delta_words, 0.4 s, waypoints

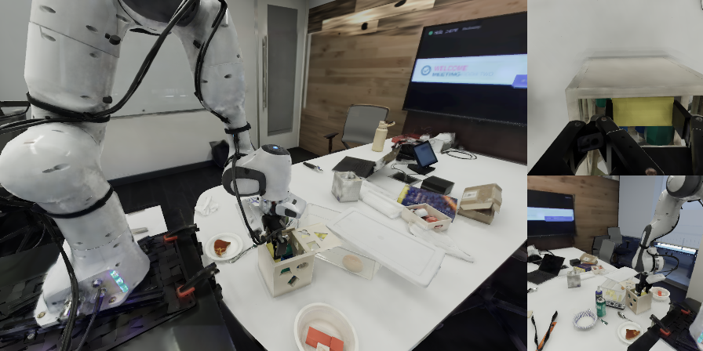R 30 516 506, 0 100 1, -34 -1 94, 60. Camera 649, 0 44 90, 100 0 0

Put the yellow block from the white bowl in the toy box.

R right 2 down 24 away 2 ccw 1 close 40
